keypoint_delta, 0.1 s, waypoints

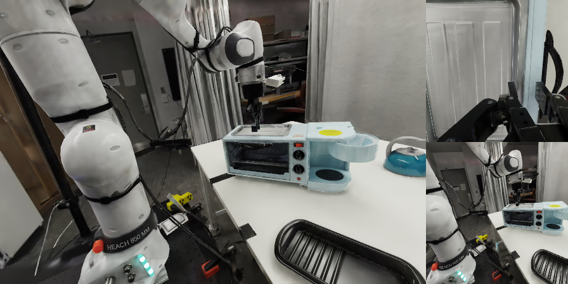R 135 190 649, 0 100 1, -49 1 -87, 28. Camera 426, -5 32 95, 99 16 0

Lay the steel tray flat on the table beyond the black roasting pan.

R503516505502500502498500494
